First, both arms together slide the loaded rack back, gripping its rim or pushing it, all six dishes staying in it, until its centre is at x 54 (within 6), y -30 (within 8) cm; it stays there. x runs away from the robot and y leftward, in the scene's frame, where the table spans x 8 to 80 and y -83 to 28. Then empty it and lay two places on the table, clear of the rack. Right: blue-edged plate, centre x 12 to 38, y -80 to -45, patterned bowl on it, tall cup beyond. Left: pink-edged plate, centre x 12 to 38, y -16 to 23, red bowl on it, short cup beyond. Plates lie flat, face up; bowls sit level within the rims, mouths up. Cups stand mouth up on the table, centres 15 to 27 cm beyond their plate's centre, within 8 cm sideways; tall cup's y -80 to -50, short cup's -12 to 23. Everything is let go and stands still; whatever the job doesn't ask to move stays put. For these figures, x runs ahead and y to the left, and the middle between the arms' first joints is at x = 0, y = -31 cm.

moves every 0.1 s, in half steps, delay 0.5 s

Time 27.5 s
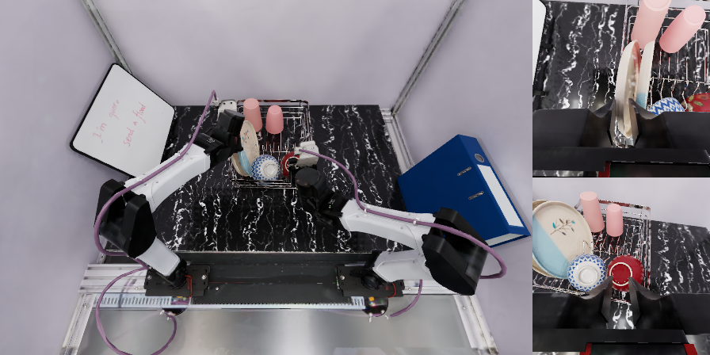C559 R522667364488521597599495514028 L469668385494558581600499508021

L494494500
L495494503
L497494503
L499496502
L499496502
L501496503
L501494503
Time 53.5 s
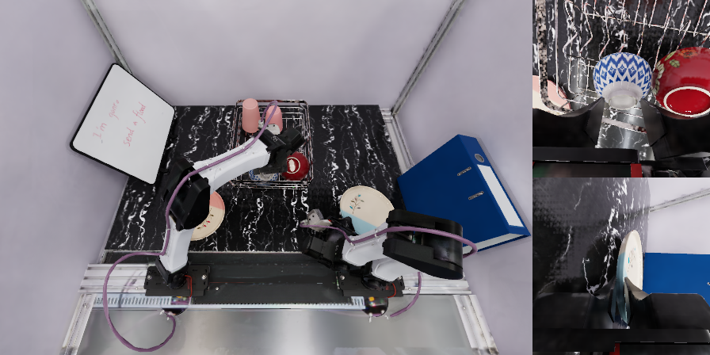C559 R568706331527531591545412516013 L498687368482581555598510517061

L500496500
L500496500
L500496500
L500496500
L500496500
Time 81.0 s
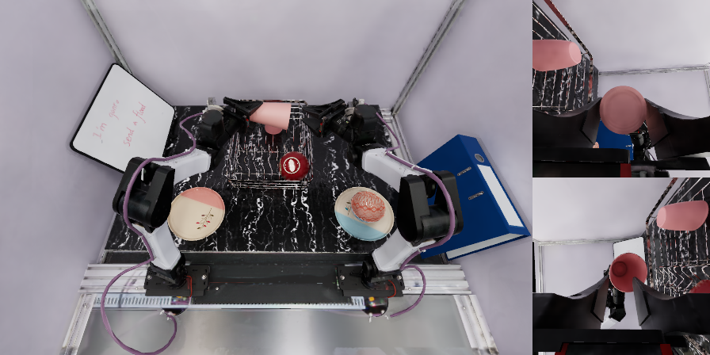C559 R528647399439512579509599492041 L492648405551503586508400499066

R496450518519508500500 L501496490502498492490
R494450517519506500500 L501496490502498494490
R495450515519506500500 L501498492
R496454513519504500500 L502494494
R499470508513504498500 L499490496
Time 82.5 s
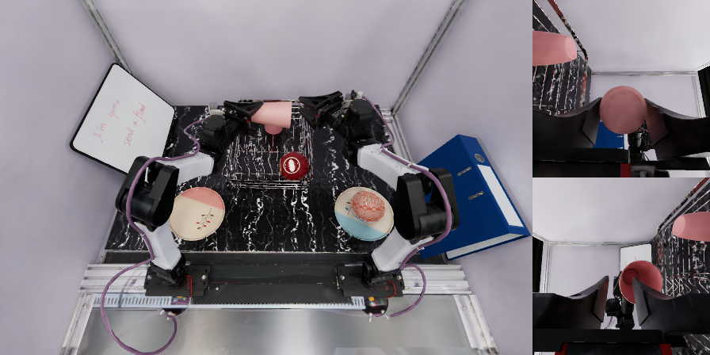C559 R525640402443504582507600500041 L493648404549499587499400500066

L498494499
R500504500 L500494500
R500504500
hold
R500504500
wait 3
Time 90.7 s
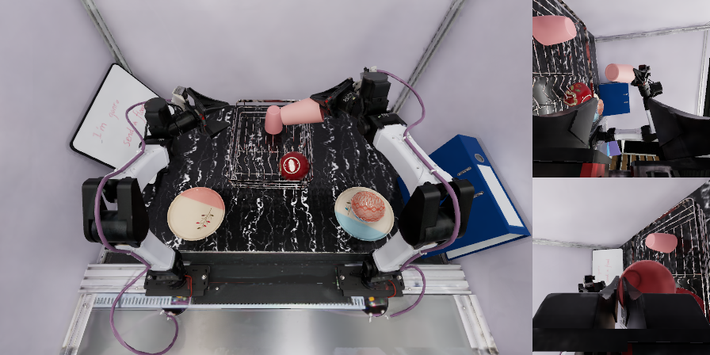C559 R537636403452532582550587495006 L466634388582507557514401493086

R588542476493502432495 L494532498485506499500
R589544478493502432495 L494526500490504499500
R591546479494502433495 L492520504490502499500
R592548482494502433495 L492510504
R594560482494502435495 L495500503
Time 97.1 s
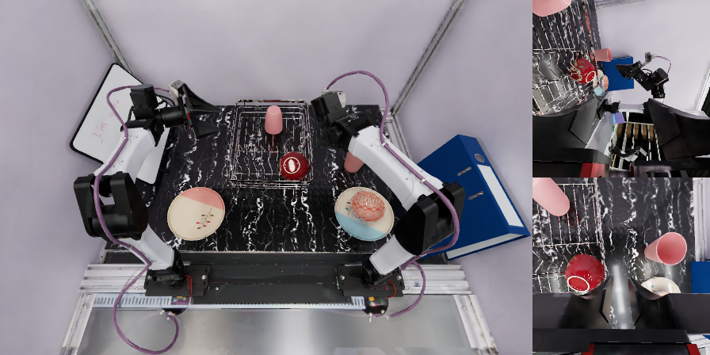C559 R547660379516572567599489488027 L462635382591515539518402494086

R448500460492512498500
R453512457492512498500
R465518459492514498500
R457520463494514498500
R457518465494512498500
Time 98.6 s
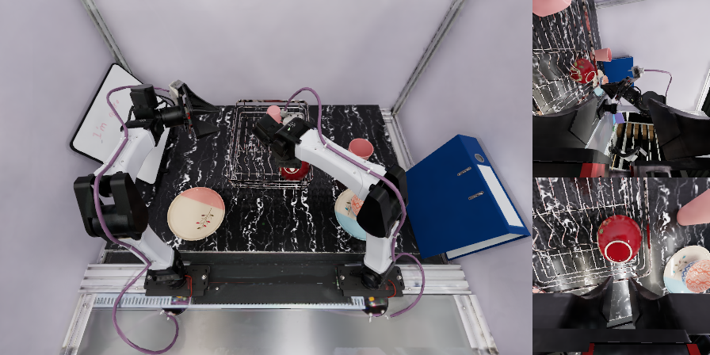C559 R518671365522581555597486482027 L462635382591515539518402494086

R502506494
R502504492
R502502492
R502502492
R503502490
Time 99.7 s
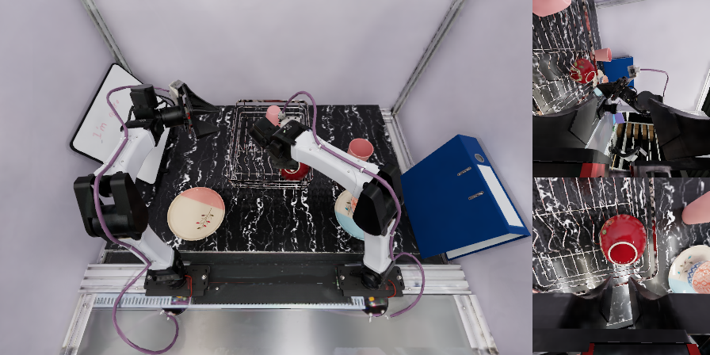C559 R516674365522581555597487480027 L462635382591515539518402494086

hold
hold
hold
R503510509502500501540
R505518516501500503540
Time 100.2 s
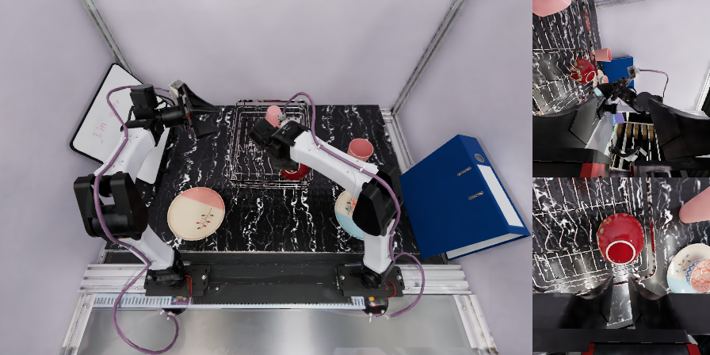C559 R517674365524580554597485479027 L462635382591515539518402494086

R510532528501500503532
R508532540503500505505
R505526542504500506500
R505526542503498505500
R503522535503496505500
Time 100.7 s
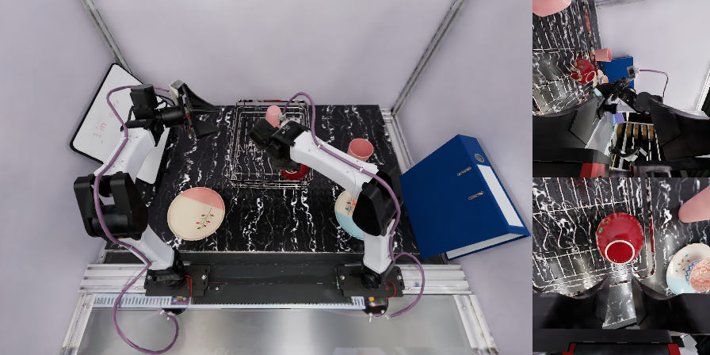C559 R518676364525581553596484479065 L462635382591515539518402494086

R500520532503496505500
R500516527503496505500
R498514525501496504500
R499514523
R501516523
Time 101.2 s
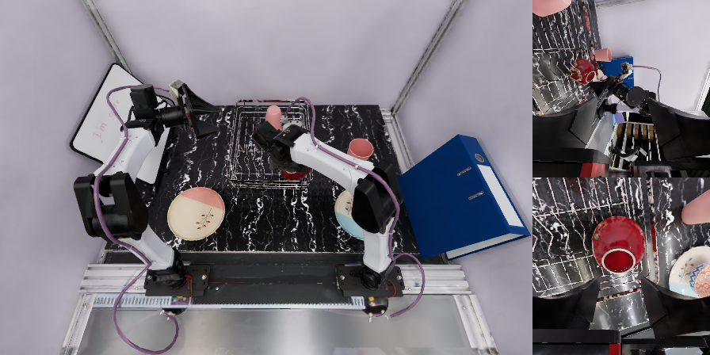C559 R519681368526580554596484478069 L462635382591515539518402494086

R503516522
R502514520
R499508516
R496504513500498506500
R496502511500498506500
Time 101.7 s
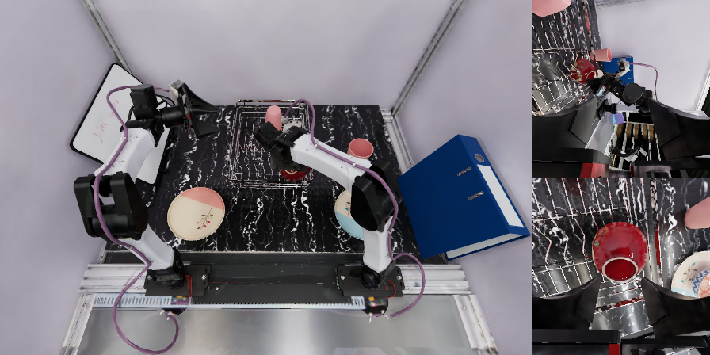C559 R520684371526580555596484478069 L462635382591515539518402494086

R496502511500498506500
R497502510498498506500
R499502508
R498502506
R497500503
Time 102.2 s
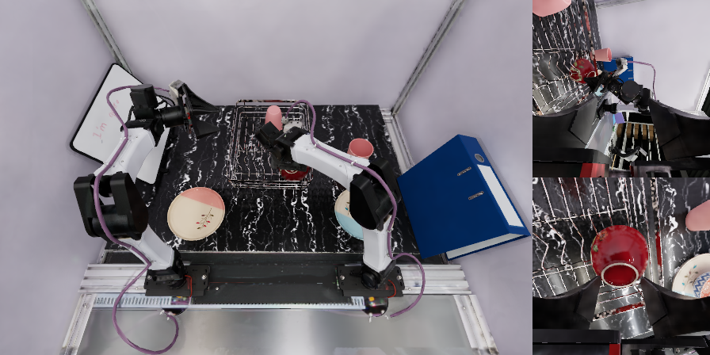C559 R521686372526580555596484478069 L462635382591515539518402494086

R496500501
hold
hold
hold
hold
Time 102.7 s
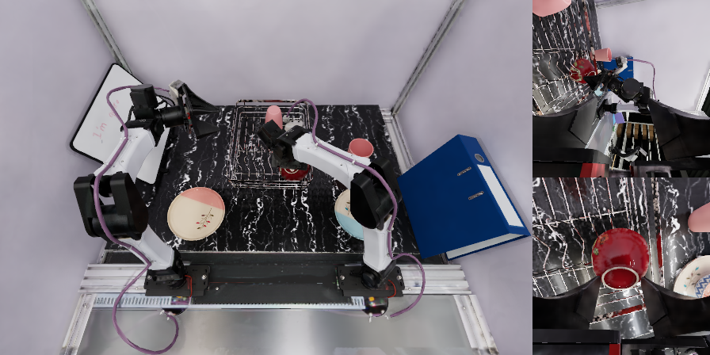C559 R521686373524580554597486478069 L462635382591515539518402494086

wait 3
R499498502502500501460 L500500500500500500462
R501496503502500501460 L503500499500500500462
R501498503502500501460 L507500498500500500471
R501500503502500501460 L509500497
R501500503502500501460 L509502497
R501500503502500501460 L512502495
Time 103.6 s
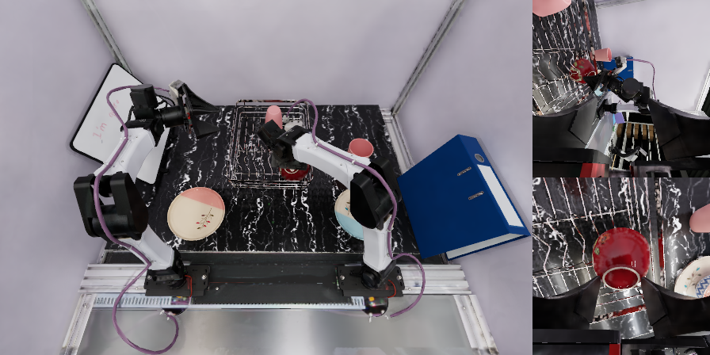C559 R521686373524581554597486479067 L462635382591515539518402494081

R501486504 L514504496
R500474506 L514506496
R499452510 L514510496
R498434514502500501460 L514512496
R496406518504500501460 L514514496
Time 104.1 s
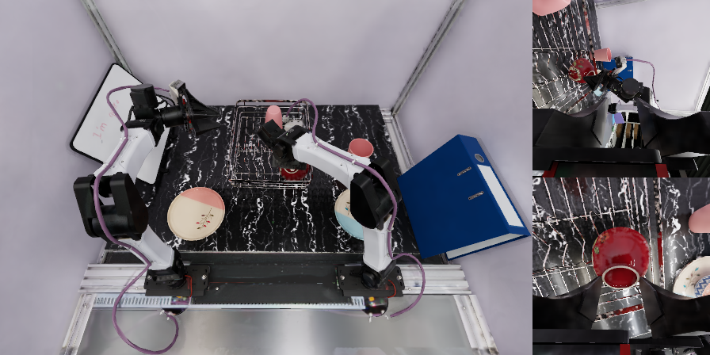C559 R521686373524581554597485479063 L462634382591515539518402494048

R498390518506500502460 L514514496
R503412511 L509514497
R507416504502500507490 L509514497
R509416499498498512490 L510514495
R511428497496498511490 L510514495
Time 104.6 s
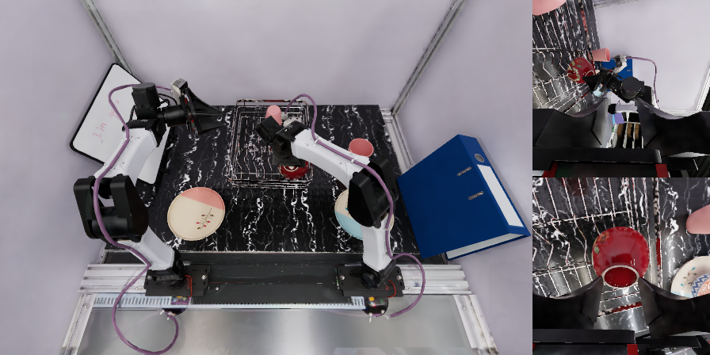C559 R520682375524581553597485480059 L465633381591514539518402493048

R508438496501496523490 L512514495
R504458487500492534490 L512514495
R500470479500488544490 L512514495
R494448481507488557490 L514516496
R482426490516488566490 L514514496
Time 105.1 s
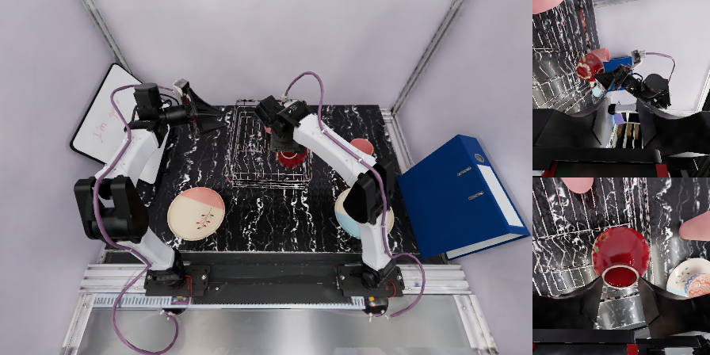C559 R517667378519581555598491480059 L466633381591514539518402493048

R472420495521486572490 L514514496
R467426498519486571490 L516514495
R465436497517484571490 L519514494
R463436498517484571490 L526514492
R461434498519484571490 L533514490
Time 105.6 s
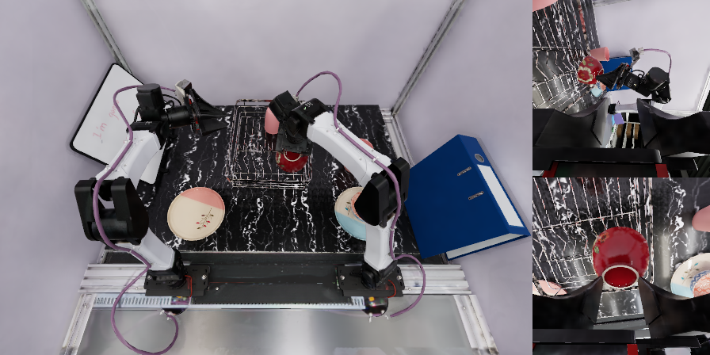C559 R520667374502588548598508482059 L468633380591514539518402493048

R461426496520484574490 L537512489
R459418497521486576490 L539512490
R459414497521486578490 L539512491
R459412495521486578490 L536512493
R458410493521484578490 L535512495
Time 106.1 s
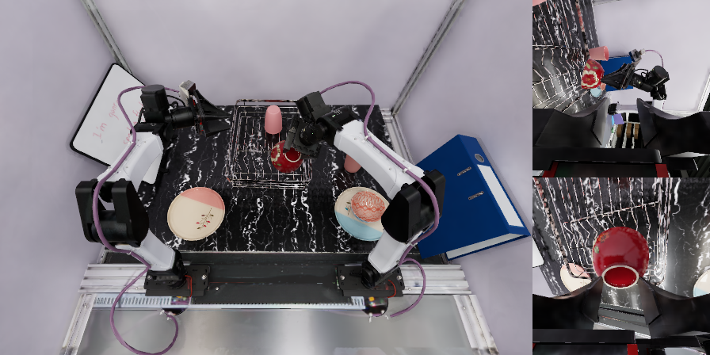C559 R520667371472584547591539485059 L472633379591514539518402494048

R459408491523482579490 L533512494
R461404490523482579490 L532512493
R463400486523482579490 L532514493
R465396484525482578490 L529514495
R468394481525480578490 L529512495501496498500
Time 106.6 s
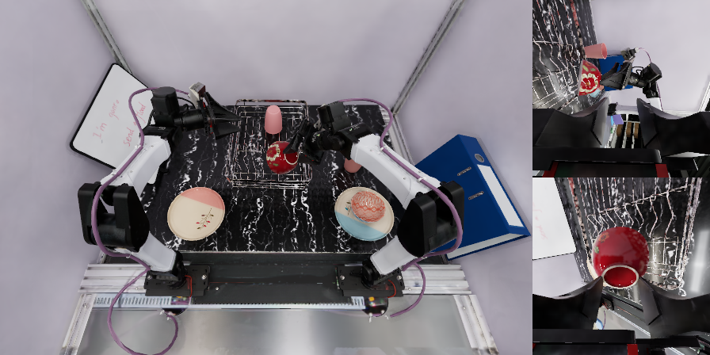C559 R518666369445570546573567487059 L479633376591515538518402494048

R474394483526482561490 L520512498
R478394482527482559490 L518512497
R481396481526482555490 L517510499
R484408478524484554490 L518510497
R487416475521484551490 L520512496
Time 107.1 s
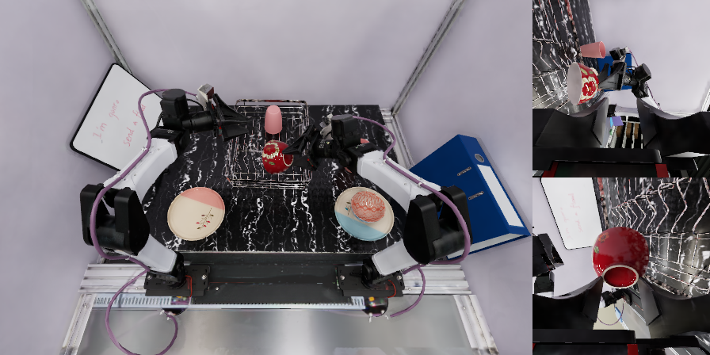C559 R515666368425550545549586487059 L485633374591515538518402494048

R489422475521484551490 L518512495
R490430478521484551490 L518512495
R494438479519486540490 L513512498
R497438482520488530490 L507512498
R500434481521490519490 L502514501
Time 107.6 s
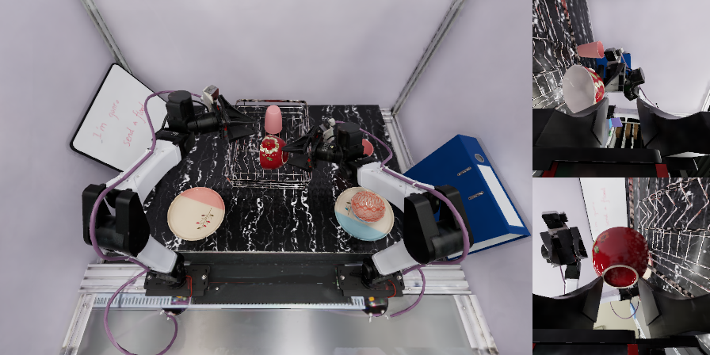C559 R512660367414526544525596491059 L489633373591514538518402494048

R501438484520492515490 L502514501
R503452484517492512490 L502512501
R502456486516494509490 L502512501
R502460486517494507490 L502510501
R501468490513496506490 L502506501
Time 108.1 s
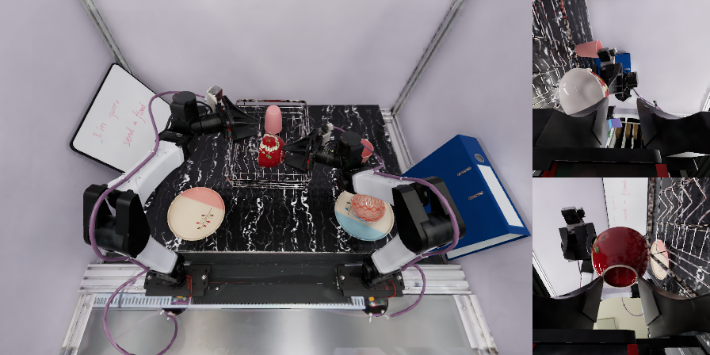C559 R510658366409509541506599492059 L491633373591514538518402494048

R502476492510498503490
R504482495508500502490
R503488497
hold
R499506502
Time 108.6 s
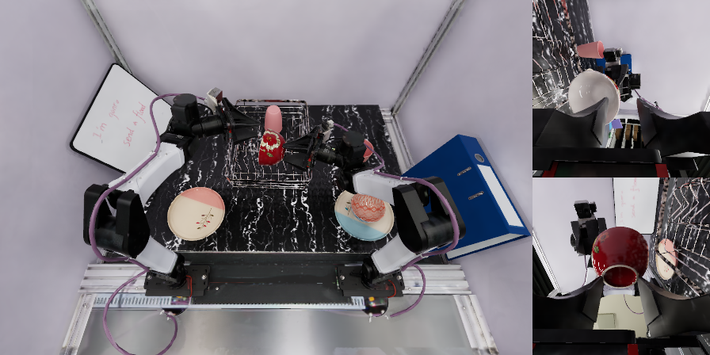C559 R510654365408503539502600496059 L491635373591514539518402494048

R499510504
R499510504
R499508504
R499508504
R499508504
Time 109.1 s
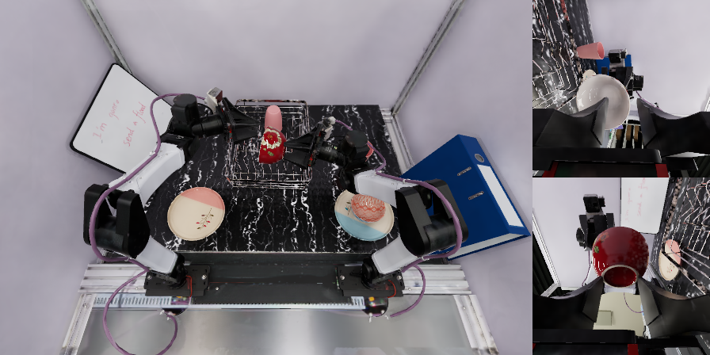C559 R511650363407499538500600502059 L491634373591514540518402493048

R499508504
R499508502
R499506502
R499506502
R499506502
R499506502
R499504502
hold
L509502490499500497500
L520500483499498496500
L530498480500498494500
L532488485504496495500
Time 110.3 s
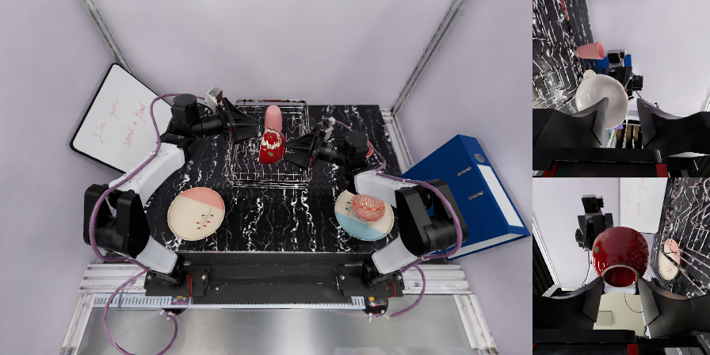C559 R511650363407500538500600501059 L491634373591514540518402493048

L527480494508494494500
L516482501508494496500
L513484504508494496500
L511486506505494497500
L513486504505496497500
L516488501505496497500
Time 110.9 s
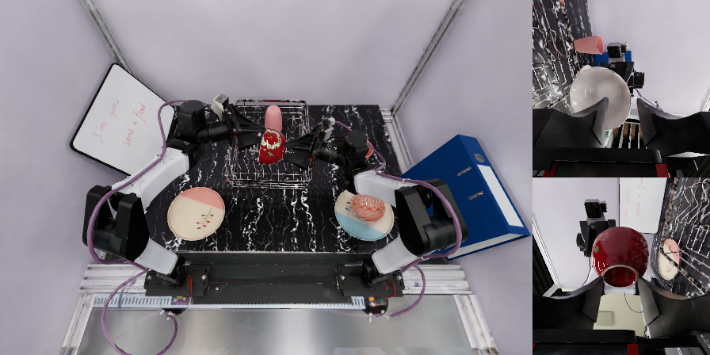C559 R511651364407500538500600500059 L496637369591514538517401497048

L516488501505496497500
L511488504505496497500
L504488506505496497500
L499488508505496497500
L498488508507496498500
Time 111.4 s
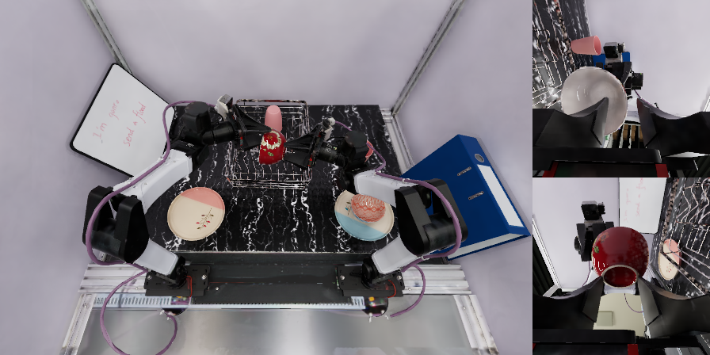C559 R511651364407500538500600500059 L499636368591513539516401496048

L498488508507498498500
L498490508507498498500
L498490506
L498492506
L499496504
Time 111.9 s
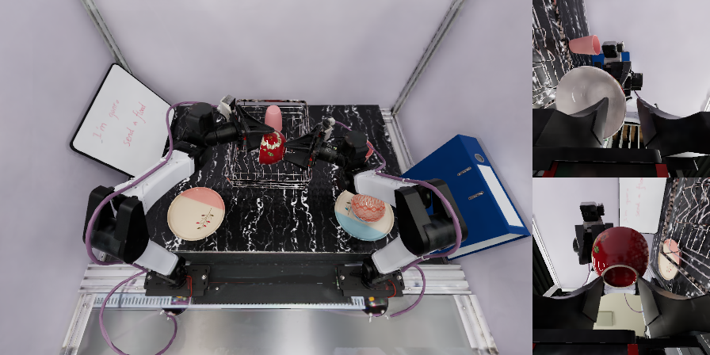C559 R511651364407500538500600500059 L501636367591513539516401496048

L499496502
hold
hold
hold
L499502502500500500460
